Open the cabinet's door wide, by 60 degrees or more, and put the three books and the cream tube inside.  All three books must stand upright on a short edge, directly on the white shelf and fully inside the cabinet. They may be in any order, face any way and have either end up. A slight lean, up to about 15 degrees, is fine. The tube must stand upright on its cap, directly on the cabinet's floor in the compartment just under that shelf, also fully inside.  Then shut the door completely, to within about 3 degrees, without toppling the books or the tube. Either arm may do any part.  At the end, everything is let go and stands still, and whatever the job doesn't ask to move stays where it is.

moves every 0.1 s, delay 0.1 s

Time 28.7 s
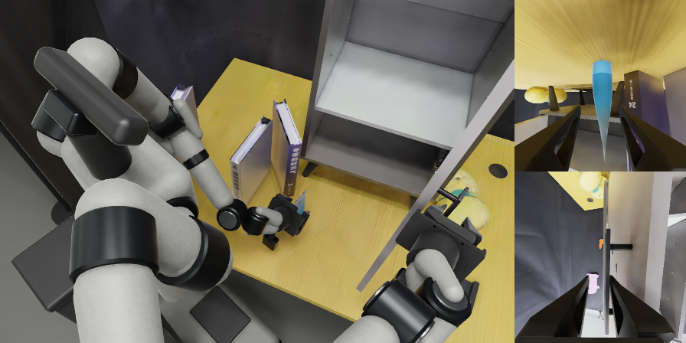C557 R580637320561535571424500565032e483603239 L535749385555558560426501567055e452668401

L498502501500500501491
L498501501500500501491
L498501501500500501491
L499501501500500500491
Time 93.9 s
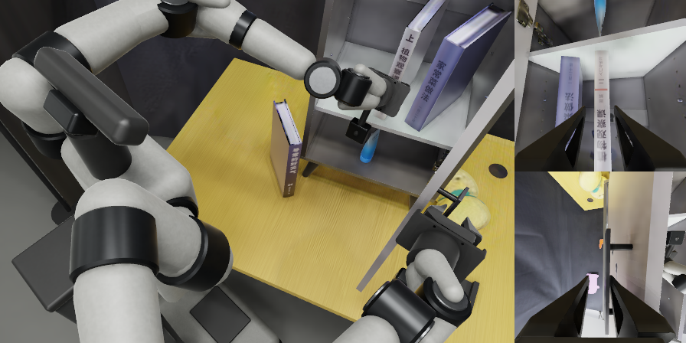C557 R580637320561535571424500565032e483603239 L577654406551558564421500562045e468599400

L494501500505497498500
L495502500505498497500
L497501498505499497500
L497501496505500497500
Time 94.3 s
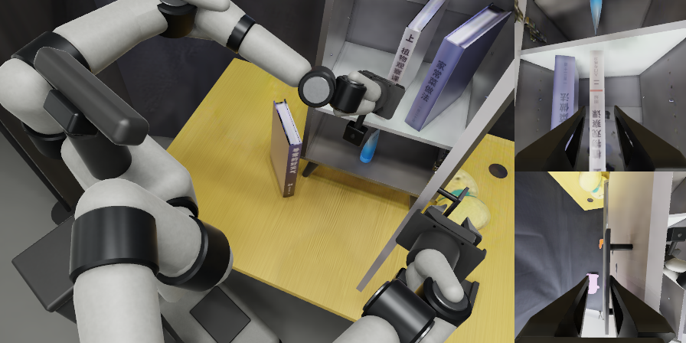C557 R580637320561535571424500565032e483603239 L574655407550552569419500559045e468599400

L496501496505499498500
L496501496504499498500
L497501496505499497500
L497502497506499496500
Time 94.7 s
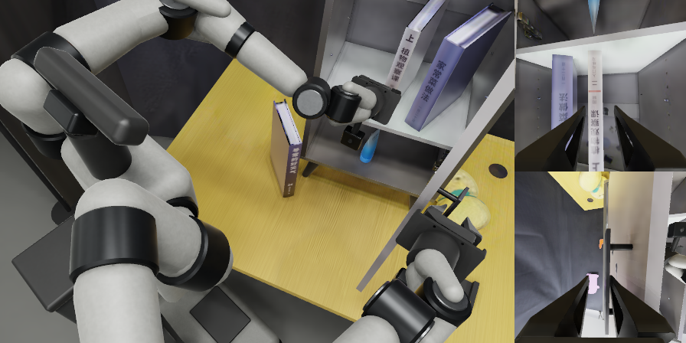C557 R580637320561535571424500565032e483603239 L573656406551546573418500557045e468599399

L497503497506499497500
L498503496505499497500
L498502497505499497500
L499501498503500498500
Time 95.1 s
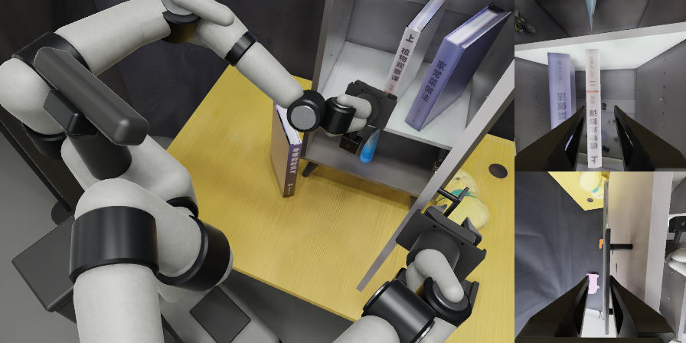C557 R580637320561535571424500565032e483603239 L572657406552538577417500556045e470600398

hold
hold
hold
L498504499498499500500e501501499
L493516497493495500500e503503498
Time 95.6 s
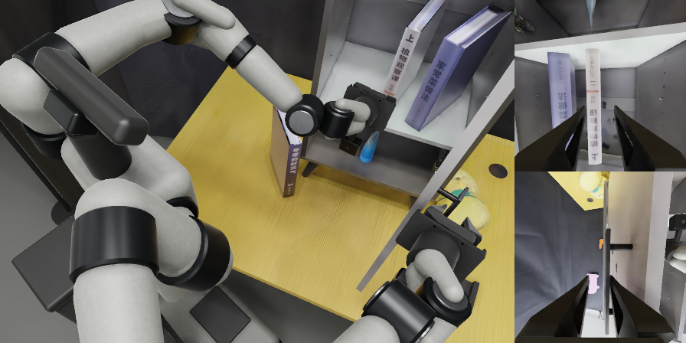C557 R580637320561535571424500565032e483603239 L572657406552537577417500556045e471601397

L485533493487490501500e507508496
L477547488483485502500e511512494
L468556485480480503500e513515493
L461559483480477504500e513516491
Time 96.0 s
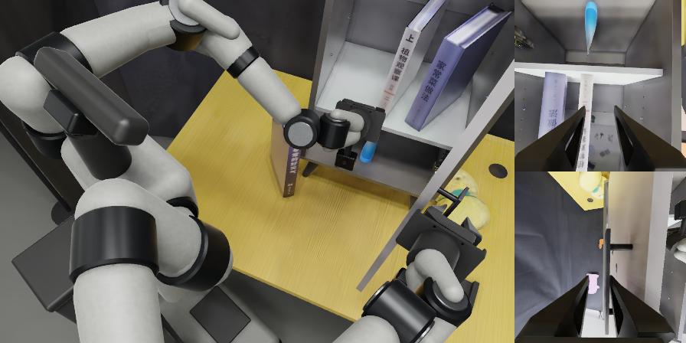C557 R580637320561535571424500565032e483603239 L563674402535556575407509537045e473604396

L454558482482474505500e513517490
L450554481484473506500e513516489
L450547479487474507500e511515489
L454536481490477506500e509512491
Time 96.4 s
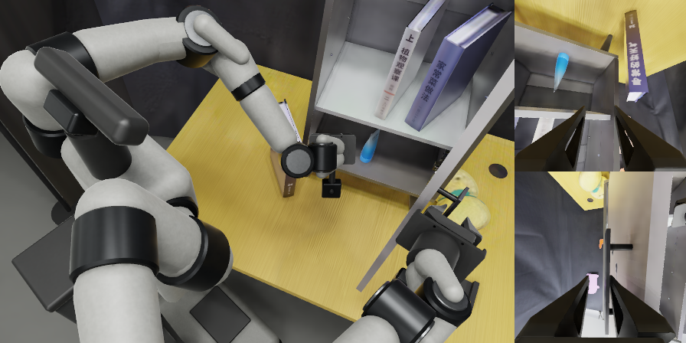C557 R580637320561535571424500565032e483603239 L543695395503574568400506498045e478610392

L463526484493482505500e507509493
L477514490497490504500e504505495
L491506496499496502500e502502498
L498501500
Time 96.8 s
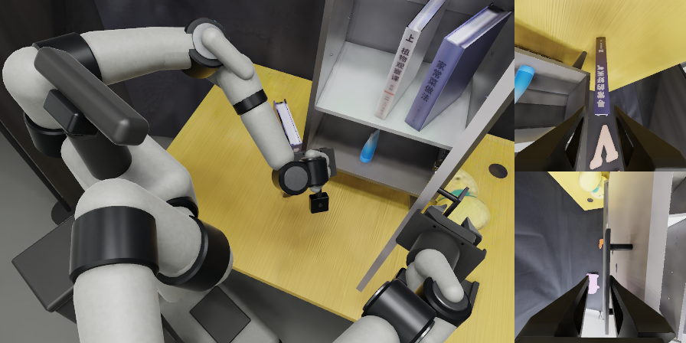C557 R580637320561535571424500565032e483603239 L533702391488577563402500482045e480613390

hold
hold
hold
L498503506501499500519
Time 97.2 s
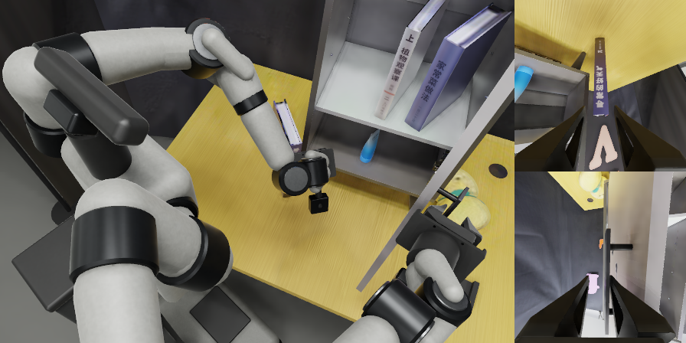C557 R580637320561535571424500565032e483603239 L532702391488577562402499481045e480613390

L498505512502499500519
L496506515502500501511
L497506515
L497505515502500501500e500498499
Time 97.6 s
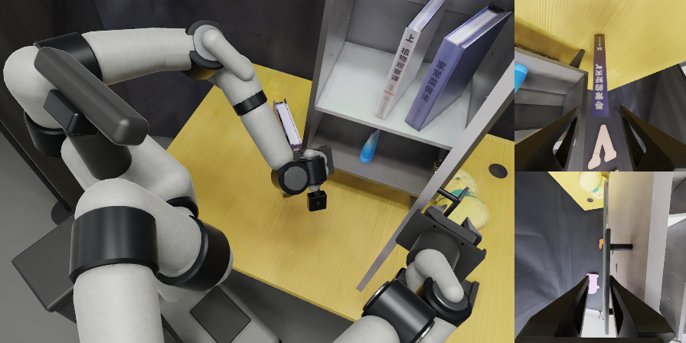C557 R580637320561535571424500565032e483603239 L532704395487576564402500481062e480614390

L496505516503500501500e500497497
L497502516503500501500
L501501512503501500500
L498502515503501500500
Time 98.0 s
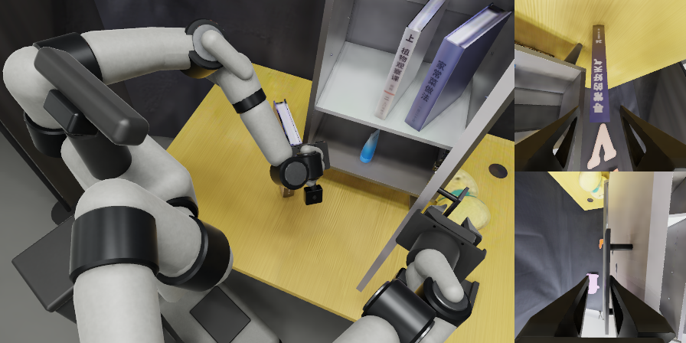C557 R580637320561535571424500565032e483603239 L530706401486574566402499480062e479614391

L498501510
L498501509501501500500
L497502514502500501500
L496503518503500501500
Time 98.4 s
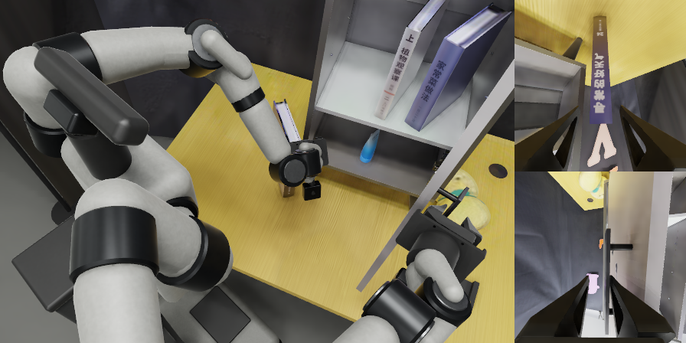C557 R580637320561535571424500565032e483603239 L530706405486572568402500480062e479614391

L497503517503500501500
L497502517503500501500
L497502516503500501500
L496503517503500501500
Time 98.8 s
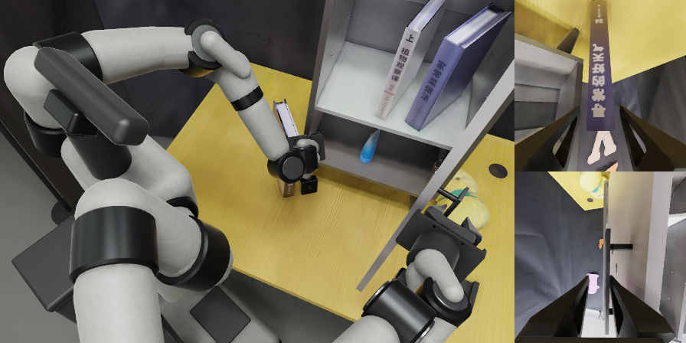C557 R580637320561535571424500565032e483603239 L529707410485569571402499480062e478615392

L496503516
L498502510501501500460
L499500505501501500460
L500500502501501500460
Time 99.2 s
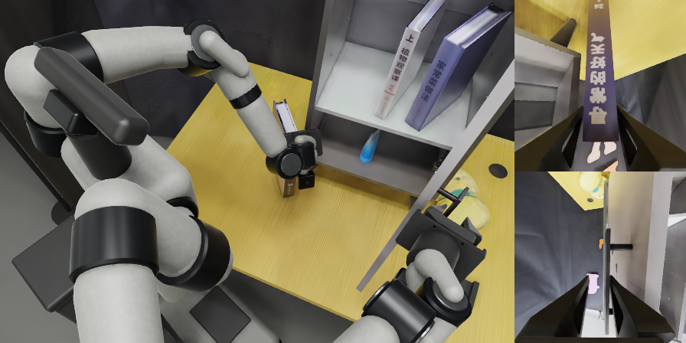C557 R580637320561535571424500565032e483603239 L528708414485568572402500480035e478615393

L500500501500500500466
L500500501500500500466
L500500502500500500466
L497495502
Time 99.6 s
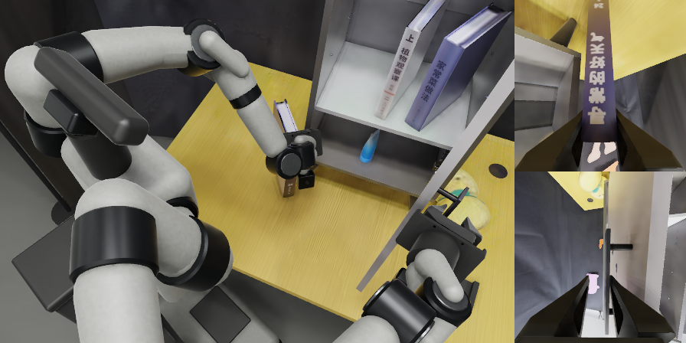C557 R580637320561535571424500565032e483603239 L528708414485568572402500480035e477615394

L494489501500501500490
L493484502
L495481504501501499490
L499481504
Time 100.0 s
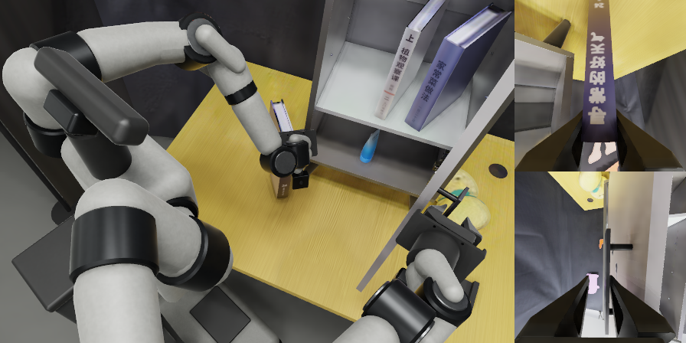C557 R580637320561535571424500565032e483603239 L524706413485568572402496483035e476612395

L497483505502501498490
L494486503502502498490
L490488503502503498490
L489490504501503498490
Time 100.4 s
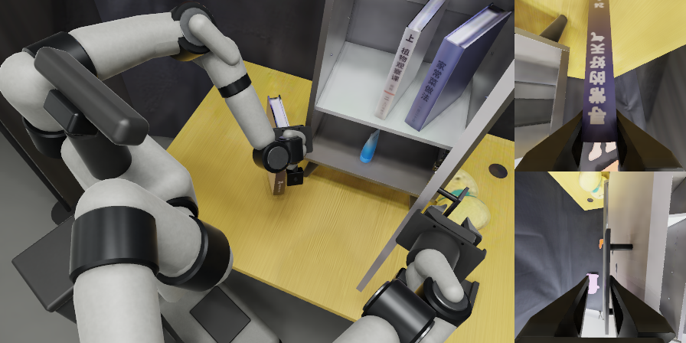C557 R580637320561535571424500565032e483603239 L521703413488568572401497486035e473608396

L488489506502502498490
L489488507502502498490
L495489506502501497490
L495489506502501497490
